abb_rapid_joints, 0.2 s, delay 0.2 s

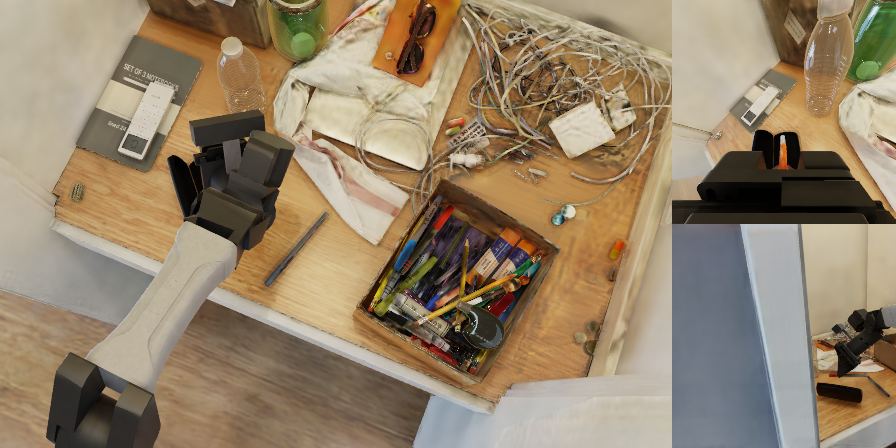R joints 1 141 120 -38 -39 -26, 553 106 78, 39 64 -66, 68 -69 -26, 10. Camera 360 -186 1007, 23 11 -97, 45 -89 0
MoveAbsJ [1.4,141.1,120.3,-37.9,-38.8,-25.6], vmax, fine, tool0;
g_MoveTo 9.9;

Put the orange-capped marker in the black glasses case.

MoveAbsJ [2.3,142.8,122.4,-35.5,-38.4,-27.1], vmax, fine, tool0;
g_MoveTo 0.0;
